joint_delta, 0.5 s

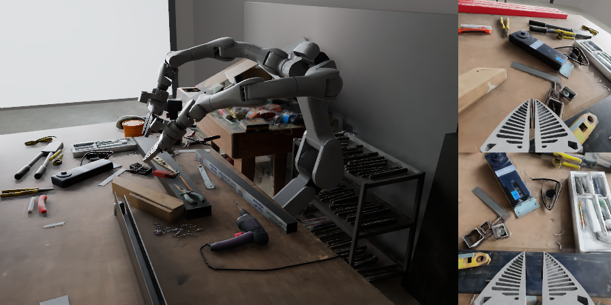R joints 48 -64 -132 -69 98 -55 9, 620 -502 134, 39 3 -92, 8 -100 0, 30. L joints -21 2 112 -70 -137 9 37, 672 -214 102, 59 -37 -72, -35 -92 19, 6. Camera 977 1679 822, -33 -88 -34, -94 35 0

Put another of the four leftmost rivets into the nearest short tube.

R500500500500500500500499 L577370494700578541411495
